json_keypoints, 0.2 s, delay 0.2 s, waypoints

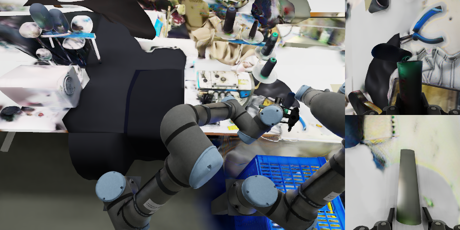R 406 -794 19, -4 -24 -97, -99 13 1, 39. L 408 -471 136, 51 -46 -73, -75 18 -64, 27. Camera -129 25 1067, 47 3 -88, 3 -100 -2
{"right": {"points": [410.4, -764.3, 135.2, 435.0, -797.3, 18.7, 376.9, -789.8, 19.1]}, "left": {"points": [347.6, -414.8, 223.4, 390.8, -466.4, 121.3, 426.0, -474.7, 151.2]}}

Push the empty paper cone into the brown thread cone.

{"right": {"points": [410.3, -764.7, 134.9, 431.8, -797.6, 18.6, 381.2, -791.1, 18.6]}, "left": {"points": [347.7, -414.0, 222.9, 400.5, -468.7, 129.5, 415.7, -472.2, 142.4]}}
